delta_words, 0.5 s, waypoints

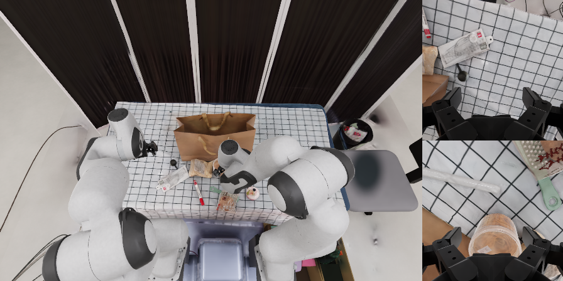R 64 1103 466, 0 99 14, -80 8 -59, 85. L -327 941 466, 0 100 1, -98 0 -20, 85. Camera 1182, -1 86 50, 100 1 0

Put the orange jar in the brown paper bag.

R left 19 down 23 away 23 tipnear 1 tipleft 1 L left 1 up 1 away 2 tipaway 0 close 1
